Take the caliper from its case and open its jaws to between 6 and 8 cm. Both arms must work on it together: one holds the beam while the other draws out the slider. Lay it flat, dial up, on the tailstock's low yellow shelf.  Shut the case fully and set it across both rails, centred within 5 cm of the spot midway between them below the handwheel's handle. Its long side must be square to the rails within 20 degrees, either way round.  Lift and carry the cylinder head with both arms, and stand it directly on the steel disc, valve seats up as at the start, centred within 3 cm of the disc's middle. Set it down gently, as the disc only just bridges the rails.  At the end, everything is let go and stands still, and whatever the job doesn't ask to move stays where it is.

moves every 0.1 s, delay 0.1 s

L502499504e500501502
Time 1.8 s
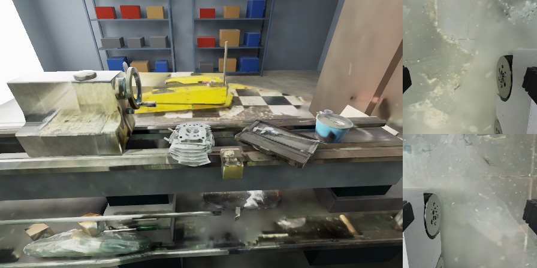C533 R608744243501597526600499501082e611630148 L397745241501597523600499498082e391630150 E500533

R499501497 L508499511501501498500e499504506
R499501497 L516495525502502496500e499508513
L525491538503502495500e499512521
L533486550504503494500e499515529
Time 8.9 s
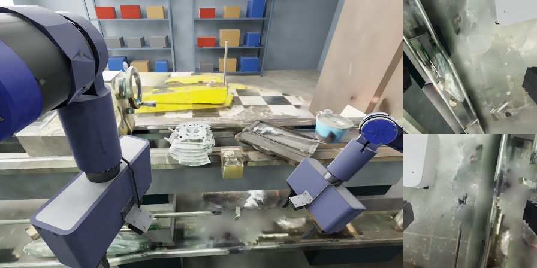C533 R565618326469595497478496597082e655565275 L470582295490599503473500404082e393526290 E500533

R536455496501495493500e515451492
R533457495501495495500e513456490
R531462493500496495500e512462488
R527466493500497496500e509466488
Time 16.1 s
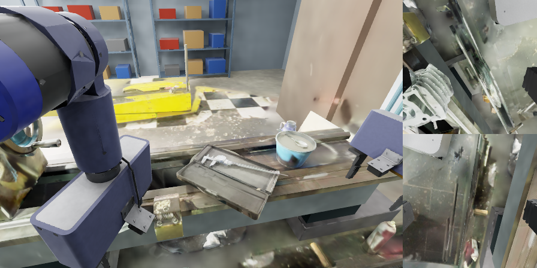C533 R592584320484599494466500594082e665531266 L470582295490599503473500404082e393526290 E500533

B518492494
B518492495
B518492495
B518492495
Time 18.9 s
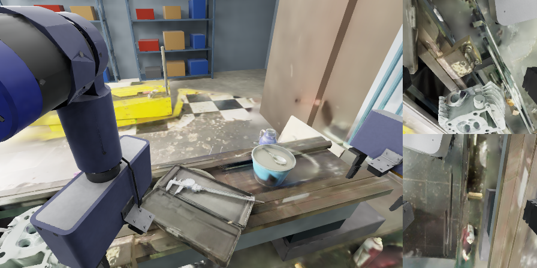C533 R592584320484599494466500594082e665531266 L470582295490599503473500404082e393526290 E500533

B518492495
B517492495
B517492495
B517492495
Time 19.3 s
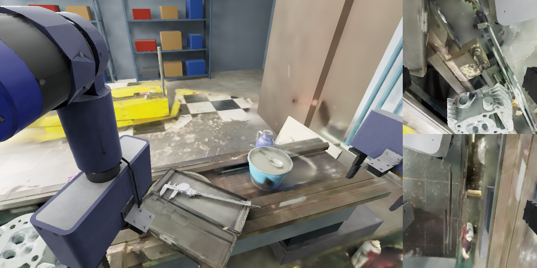C533 R592584320484599494466500594082e665531266 L470582295490599503473500404082e393526290 E500533

B518492495
B518492495
B518492494
B518491494
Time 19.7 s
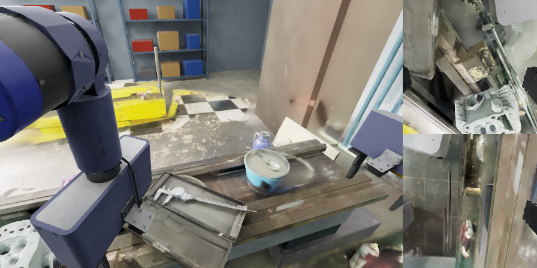C533 R592584320484599494466500594082e665531266 L470582295490599503473500404082e393526290 E500533

B518492495
B518492495
B518492495
B518492495
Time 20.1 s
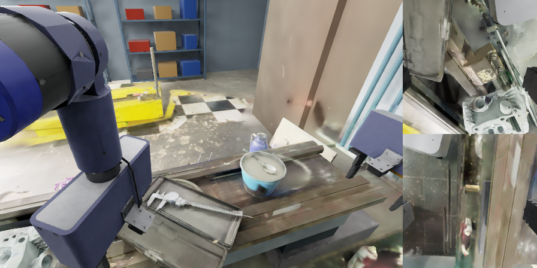C533 R592584320484599494466500594082e665531266 L470582295490599503473500404082e393526290 E500533

B518492494
B518492494
B518492494
B517492495
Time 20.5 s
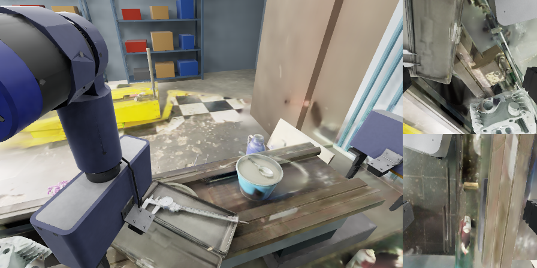C533 R592584320484599494466500594082e665531266 L470582295490599503473500404082e392526290 E500533

B517492495
B517492495
B518492495
B518492495
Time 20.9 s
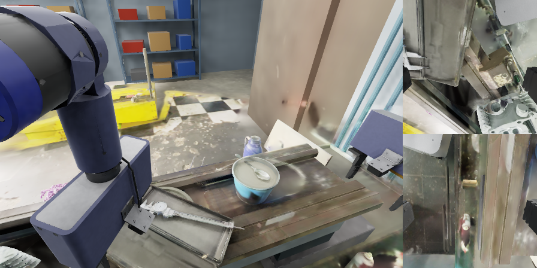C533 R592584320484599494466500594082e665531266 L470582295490599503473500404082e393526290 E500533

B518492495
B518492495
B518492494
B518492494
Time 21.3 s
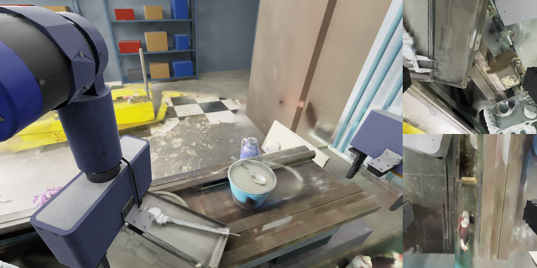C533 R592584320484599494466500594082e665531266 L470582295490599503473500404082e393526290 E500533

B518492495
B513494496
B509496498
hold
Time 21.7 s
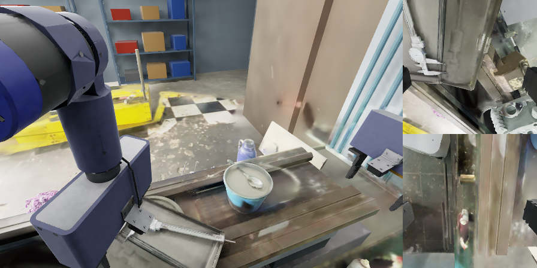C533 R592584320484599494466500594082e665531266 L470582295490599503473500404082e392526290 E500533

hold
hold
hold
E470634
E470634
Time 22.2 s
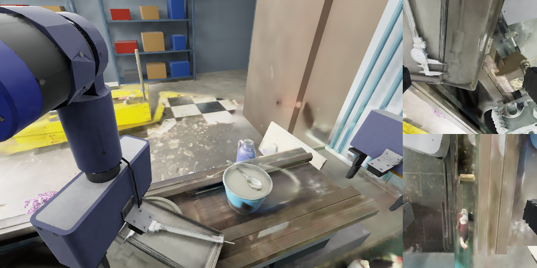C538 R590583322484599494463500593082e664529270 L468580293490599502476500403082e391525286 E499537

E490587
E499522
hold
hold
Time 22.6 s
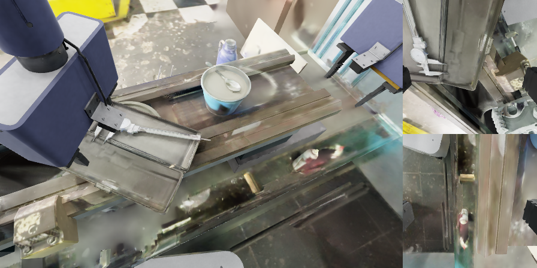C559 R585576324484599493458500591082e662522276 L465573289490599502481500402082e389518278 E494560

L507505509499500501494
L514510519498500501494
L521514528498500502489
L525517533497500502490
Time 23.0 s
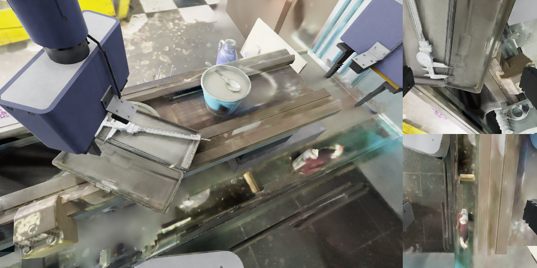C559 R585576324484599493458500591082e662522276 L469576295488599500481498402075e394519279 E494560

L527518535496500502486
L527519537496500503489
L525521534497499503487
L523522529497499502490
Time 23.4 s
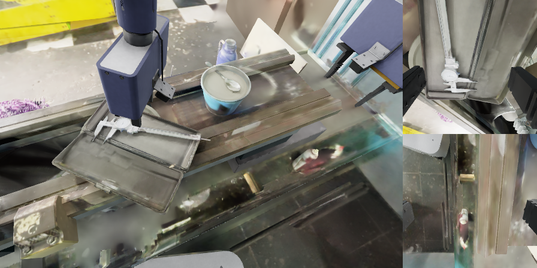C559 R585576324484599493458500591082e662522276 L480583311485599495481492402058e412523280 E494560

L516524520498500501489
L509527512499500501492
L502528505499500501492
L498529499500500500494
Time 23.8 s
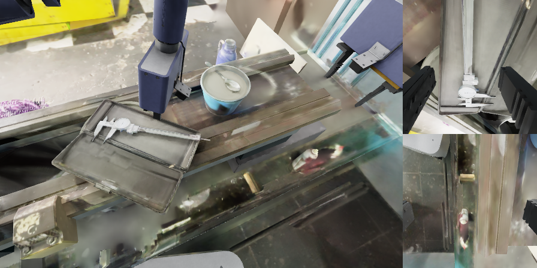C559 R585576324484599493458500591082e662522276 L486594319483598492482489402044e424529280 E494560

L496525498500500500495
L496520499
L498511499
L499503500
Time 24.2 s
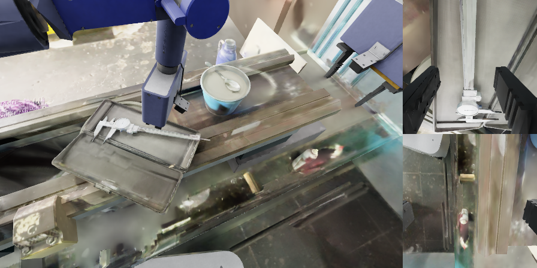C559 R585576324484599493458500591082e662522276 L485603319483598492481489402039e423534281 E494560

hold
hold
L500507499
L500514498
L500520498498500500500
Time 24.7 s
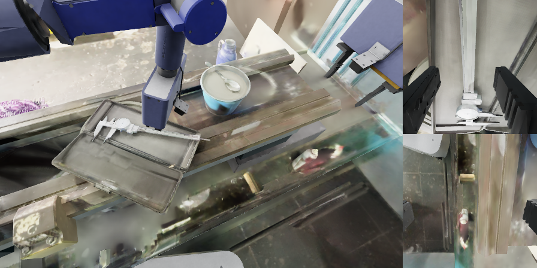C559 R585576324484599493458500591082e662522276 L484606318483598492481489402039e422535281 E494560

L499522498
L498520498
L498517498
L498512499500500500495
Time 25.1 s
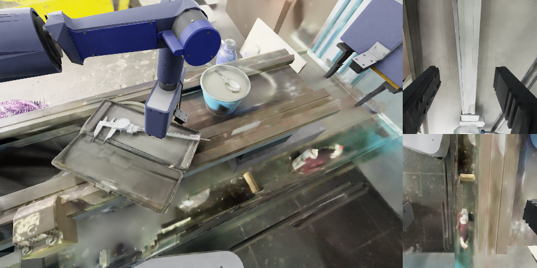C559 R585576324484599493458500591082e662522276 L484614318483598490481487403039e422540281 E494560

L498509499500500500495
L499505500500500500464
L500502500499500500465
L501500500500500500479
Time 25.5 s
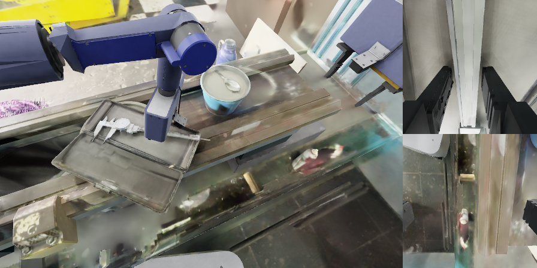C559 R585576324484599493458500591082e662522276 L483617317483598490482487403018e421542281 E494560

L500500500500500500486
L500500500500500500486
L500501500500500500486
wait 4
L500493500
L500486500
R494500500499498501500 L500480500
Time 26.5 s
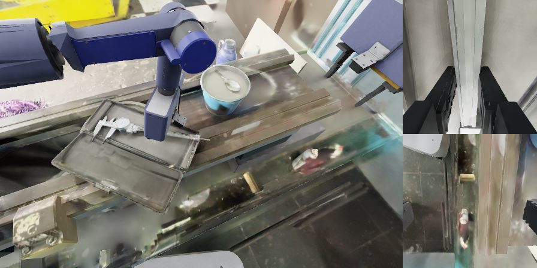C559 R585576324484599493458500591082e662522276 L483616317483598490482487403014e421541281 E494560

R489500500499496501500 L501477500
R478499500498493501500 L503479498500505500490
R469499500498490502500 L505483496501510500490
R461500500497487503494 L508489493501514499490
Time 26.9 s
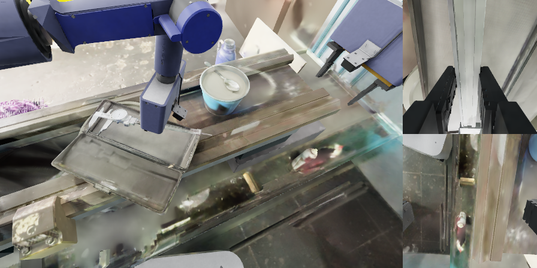C559 R578576324483598490451501587082e657522280 L484607317482598491476487404014e421536281 E494560

R456500500496485504494 L510494492501519499490
R454499500496485504494 L511497491502521499490
R454499500497485503500 L512498491502521499490
R454500500497485503495 L512497491502521499490
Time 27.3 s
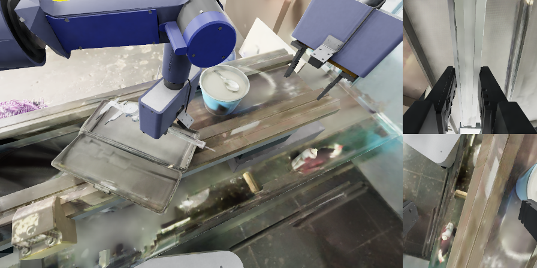C559 R560575324481596481433502574075e642524289 L489605313482598498449489415014e421534281 E494560

R454499499496485504500 L512497491502521498490
R454499499496485504495 L512498491501521498490
R455500499497486503500 L512498490501521499490
R462506497497489502495 L512497490502522499490
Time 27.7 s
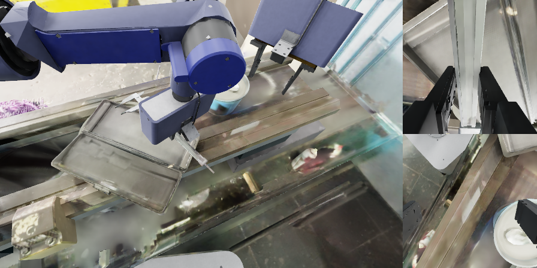C559 R540574324482594472417501556070e623526296 L494604308486599506424492436014e421533281 E494560

R469511496497491502500 L512497491502522499490
R480518494499494501500 L512498491502521499490
R488524492 L512498491502521499490
R494521494 L512497490501521499490
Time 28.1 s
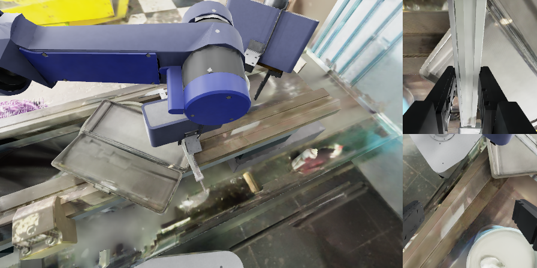C559 R528580322483593467411500546066e610529298 L499603304490599512406495465014e421532281 E494560

R497517495 L513497490501521498490
R499510497 L513498490502522498490
R500504499 L512498491502521499490
L512498491501521499490
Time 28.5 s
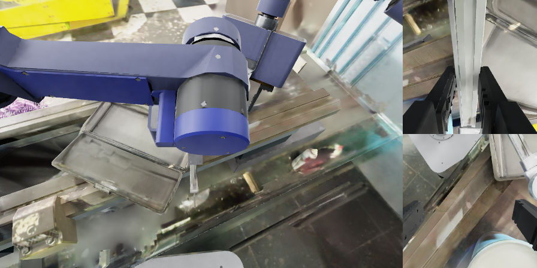C559 R527586320484593467411500545066e611532298 L505601299497599517400497499014e421532281 E494560

L512498490501521498490
L512498490502521498490
L512497491502521499490
L510498493501516499490
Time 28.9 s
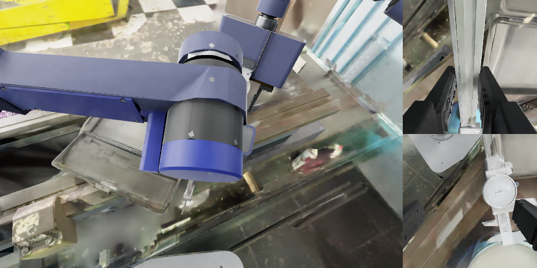C559 R527586320483593467411500545066e611532298 L510600295505598519405499532014e420533281 E494560

L508499494501513499490
L504499497501507500490
hold
hold
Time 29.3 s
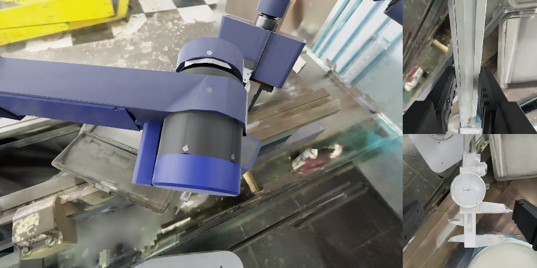C559 R527586320483593467411500545066e611533298 L513600293509598519411499546014e420533281 E494560

hold
R499506498499499501500
R498512495499500502500
R497517493499500502495
R497519492499500502495
